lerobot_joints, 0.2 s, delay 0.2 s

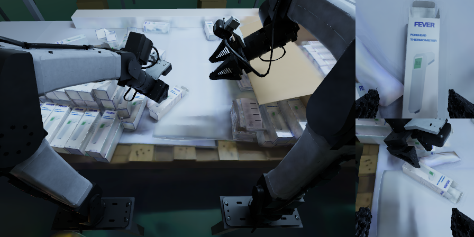R joints -2 98 94 -80 -51 -83, 328 -107 238, 9 78 -62, 99 -11 1, 74. L joints -21 94 63 -27 8 13, 370 64 97, 44 -32 -84, -59 -80 -1, 65. Camera -80 -2 546, 60 0 -80, -1 -100 0
{"right_j1.pos": -1.9, "right_j2.pos": 97.6, "right_j3.pos": 93.6, "right_j4.pos": -80.0, "right_j5.pos": -50.9, "right_j6.pos": -83.1, "right_grip.pos": 79, "left_j1.pos": -20.8, "left_j2.pos": 93.6, "left_j3.pos": 62.6, "left_j4.pos": -26.8, "left_j5.pos": 7.7, "left_j6.pos": 13.1, "left_grip.pos": 69}

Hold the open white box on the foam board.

{"right_j1.pos": -1.6, "right_j2.pos": 98.4, "right_j3.pos": 95.6, "right_j4.pos": -82.9, "right_j5.pos": -54.1, "right_j6.pos": -84.3, "right_grip.pos": 78, "left_j1.pos": -21.2, "left_j2.pos": 93.8, "left_j3.pos": 62.6, "left_j4.pos": -25.8, "left_j5.pos": 9.3, "left_j6.pos": 14.1, "left_grip.pos": 68}
